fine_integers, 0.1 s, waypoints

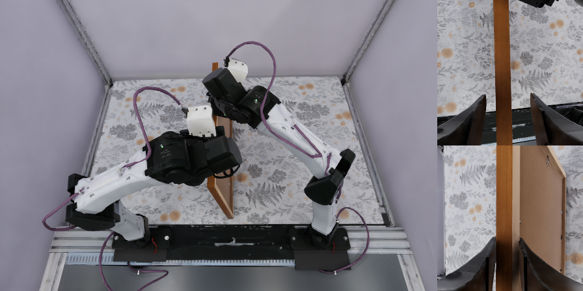R 340 49 326, 75 25 -61, -1 -92 -39, 25. L 163 49 351, 77 -14 -62, -2 -98 20, 52. Camera -158 19 959, 49 2 -87, 1 -100 -2
33971,4869,32588,-25207,2428,-11469,2476,16312,4896,35110,26675,964,12635,5180

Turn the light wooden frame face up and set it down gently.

34061,4939,32949,-24969,2494,-11553,1898,16700,5755,37756,25539,1945,14245,5214
